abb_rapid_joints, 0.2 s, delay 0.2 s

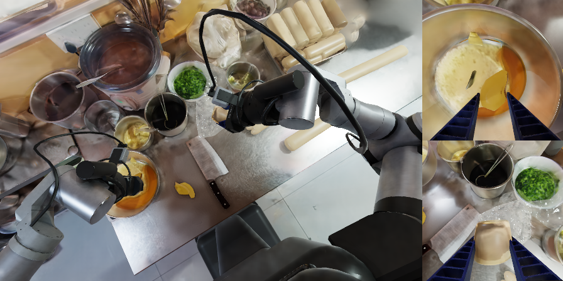R joints -30 -63 16 -123 -68 71 -86, 411 -183 170, 44 42 -79, 69 -72 0, 49. L joints -69 63 -67 -106 76 76 61, 376 178 89, 11 -7 -99, -55 -84 0, 44. Camera 230 -40 772, 20 -12 -97, -51 -86 0
T_ROB_R: MoveAbsJ [-29.6,-62.9,16.4,-123.0,-67.5,71.4,-86.4], vmax, fine, tool0;
T_ROB_R: g_MoveTo 49.4;
T_ROB_L: MoveAbsJ [-68.9,62.5,-66.8,-106.2,75.8,75.9,61.1], vmax, fine, tool0;
T_ROB_L: g_MoveTo 44.3;

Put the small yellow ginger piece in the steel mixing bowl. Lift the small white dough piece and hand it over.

T_ROB_R: MoveAbsJ [-34.4,-51.4,25.8,-130.0,-51.5,68.0,-83.2], vmax, fine, tool0;
T_ROB_R: g_MoveTo 47.6;
T_ROB_L: MoveAbsJ [-67.8,61.9,-67.5,-105.4,74.5,74.6,61.2], vmax, fine, tool0;
T_ROB_L: g_MoveTo 58.4;
